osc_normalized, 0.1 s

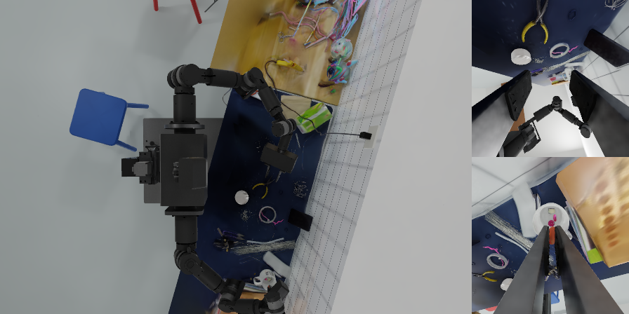R 378 -597 182, 0 0 -100, -64 -76 0, 5. L 390 -57 171, -20 -79 -58, 88 -40 25, 46. Camera 176 91 1990, 2 -3 -100, 100 -1 2

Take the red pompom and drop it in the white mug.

[0.023, 0.017, -0.132, 0.026, -0.010, 0.000, 0.95, 0.000, 0.000, 0.000, 0.000, 0.000, 0.000, -0.07]
